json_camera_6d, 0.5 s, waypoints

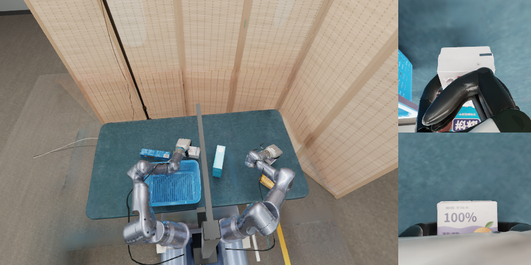R 452 155 1351, -21 30 93, 78 -52 35, 60, tips -22 88 125, -34 137 136, -35 78 86, -46 79 69, -62 78 62. L -68 128 1369, 50 56 67, 18 -82 55, 61, tips 23 88 124, 39 138 134, 37 79 83, 48 81 66, 63 81 57. Camera 1277, -1 -56 -83
{"right": {"position": [0.452, 0.155, 1.351], "rotation": [-0.587, -0.800, 0.126, 0.781, -0.518, 0.349], "gripper": 0.060, "thumb": [-0.022, 0.088, 0.125], "index": [-0.034, 0.137, 0.136], "middle": [-0.035, 0.078, 0.086], "ring": [-0.046, 0.079, 0.069], "little": [-0.062, 0.078, 0.062]}, "left": {"position": [-0.068, 0.128, 1.369], "rotation": [-0.850, 0.152, 0.505, 0.180, -0.817, 0.548], "gripper": 0.061, "thumb": [0.023, 0.088, 0.124], "index": [0.039, 0.138, 0.134], "middle": [0.037, 0.079, 0.083], "ring": [0.048, 0.081, 0.066], "little": [0.063, 0.081, 0.057]}}

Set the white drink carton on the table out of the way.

{"right": {"position": [0.448, 0.159, 1.358], "rotation": [-0.643, -0.759, 0.102, 0.730, -0.567, 0.382], "gripper": 0.015, "thumb": [-0.022, 0.087, 0.125], "index": [-0.034, 0.137, 0.136], "middle": [-0.035, 0.078, 0.086], "ring": [-0.046, 0.079, 0.069], "little": [-0.062, 0.078, 0.062]}, "left": {"position": [-0.123, 0.113, 1.346], "rotation": [-0.902, -0.012, 0.432, 0.234, -0.854, 0.464], "gripper": 0.014, "thumb": [0.024, 0.087, 0.124], "index": [0.039, 0.138, 0.134], "middle": [0.037, 0.079, 0.083], "ring": [0.048, 0.081, 0.066], "little": [0.063, 0.081, 0.057]}}
